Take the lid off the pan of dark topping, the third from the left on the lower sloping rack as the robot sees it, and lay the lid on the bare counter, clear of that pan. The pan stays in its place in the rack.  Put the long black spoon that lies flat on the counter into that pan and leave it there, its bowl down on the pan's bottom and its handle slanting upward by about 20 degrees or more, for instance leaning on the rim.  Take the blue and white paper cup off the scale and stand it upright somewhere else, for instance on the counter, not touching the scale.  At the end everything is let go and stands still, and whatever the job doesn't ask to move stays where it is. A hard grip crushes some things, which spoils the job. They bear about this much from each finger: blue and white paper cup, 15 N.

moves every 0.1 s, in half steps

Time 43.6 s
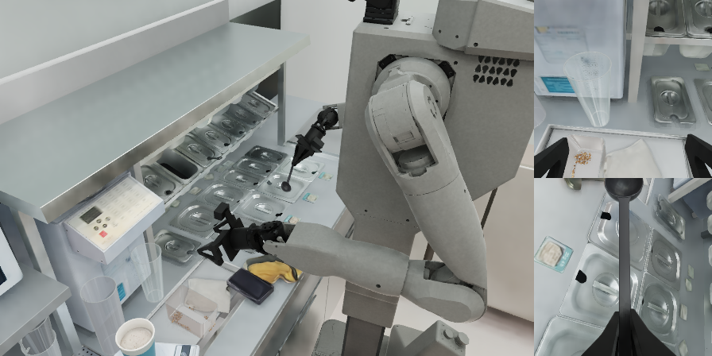C534 R524713595438559448426435516008e662662600 L460703480416539537540499592089e609686424

R393408463523528540492
R386410468531534533492e466564438
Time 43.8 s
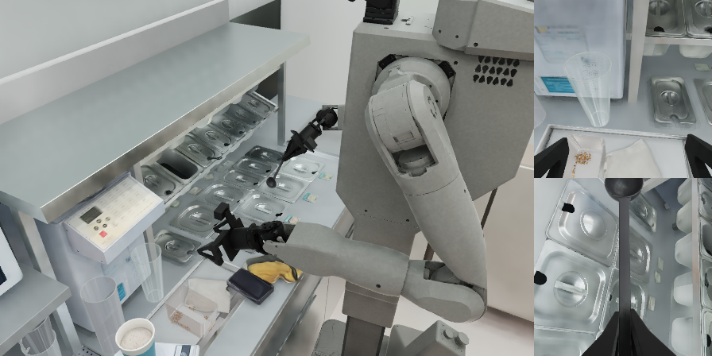C534 R514706592426556462435425516008e660668593 L460703480416539537540499592089e609686424

R379404467532536532492e445566444
R378404469533534534492
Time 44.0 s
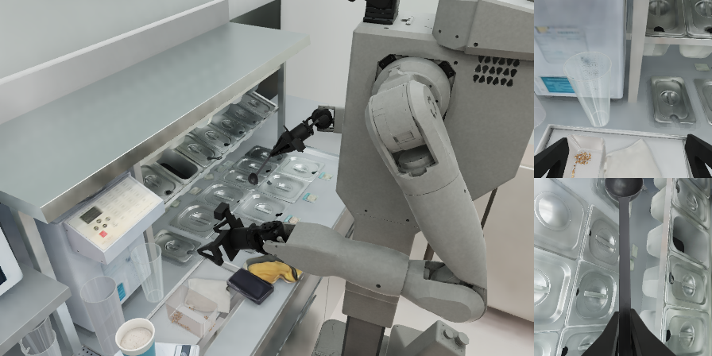C534 R503698588417552478445418514008e655674587 L460703480416539537540499592089e609686424

R374404477533536534492
R376406475532536532492
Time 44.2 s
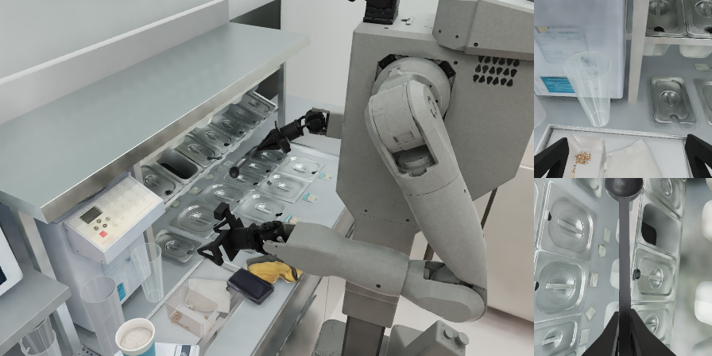C534 R491691586411545495455411509008e647681582 L460703480416539537540499592089e609686424

R389430480528540521492
R400450486524544512492
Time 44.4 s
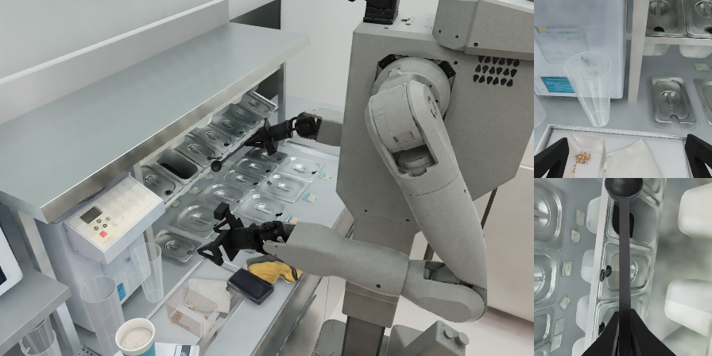C534 R483686585409540509461408506008e640686578 L460703480416539537540499592089e609686424

R414478489516548498492
R420496493513550490492
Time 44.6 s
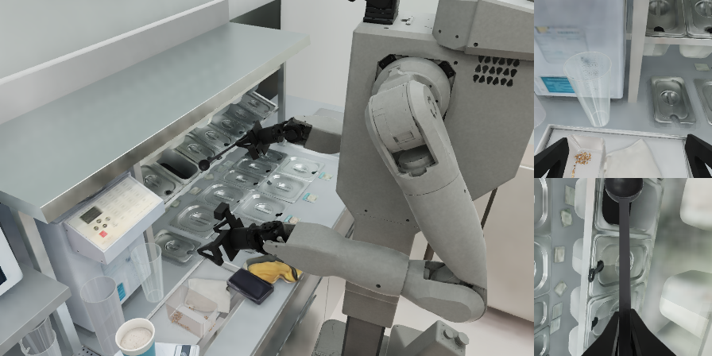C534 R474686583414541532459409507008e626692570 L460703480416539537540499592089e609686424

R424500494511550491492
R425502491511548491492
